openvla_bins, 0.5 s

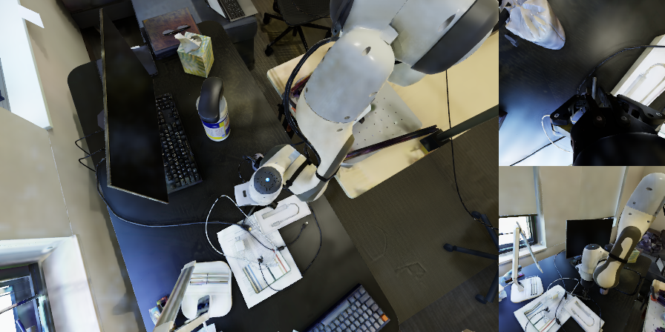R 40 131 856, -1 28 96, 83 54 -15, 25. Camera 873, 2 -29 -96

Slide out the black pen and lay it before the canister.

130 125 126 133 130 128 1
